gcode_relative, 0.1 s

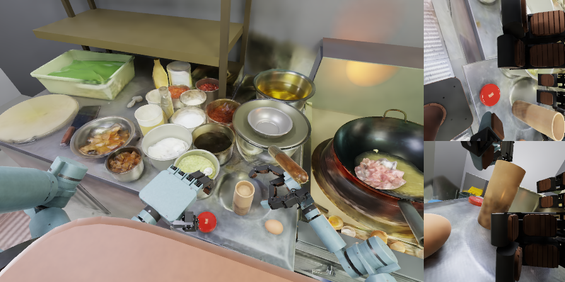R 407 -29 102, -54 77 -34, -84 -50 22, 87, tips -75 -60 117, -97 -158 118, -76 -174 114, -14 -81 60, 6 -92 53. L 287 139 147, 5 -4 -100, 100 6 5, 73, tips -75 69 112, -88 152 115, -65 166 113, -12 83 61, 8 91 52. Base. Head 18 46. Camera 57 17 671, 66 21 -72, 31 -95 0

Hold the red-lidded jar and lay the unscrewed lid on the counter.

M2
